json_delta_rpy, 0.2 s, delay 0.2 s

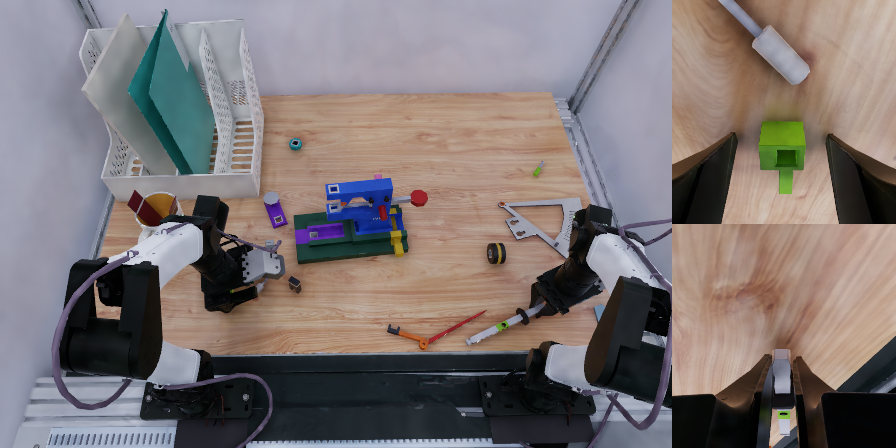R 160 -347 26, 4 -8 -100, -92 -39 0, 12. L 205 272 16, 4 -27 -96, -99 -17 1, 60. Camera -200 51 920, 53 0 -85, -1 -100 -1

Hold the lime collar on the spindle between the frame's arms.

{"right": {"grip": 0.00}, "left": {"rotation": {"roll": 0.1, "pitch": 0.2, "yaw": 0.0}, "grip": 0.23}}
